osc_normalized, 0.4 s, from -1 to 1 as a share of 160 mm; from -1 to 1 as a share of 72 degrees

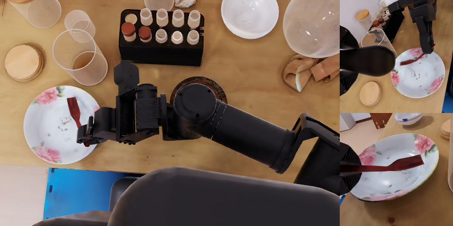R 191 244 84, -24 67 -70, -5 -73 -68, 10. L 256 416 284, 38 -42 -83, -17 85 -50, 35. Camera 145 37 893, 15 1 -99, 9 -100 0

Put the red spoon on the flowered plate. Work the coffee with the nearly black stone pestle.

[-0.014, 0.011, -0.059, 0.000, 0.000, 0.000, 1.00, 0.008, 0.019, 0.042, -0.007, -0.009, -0.015, 1.00]
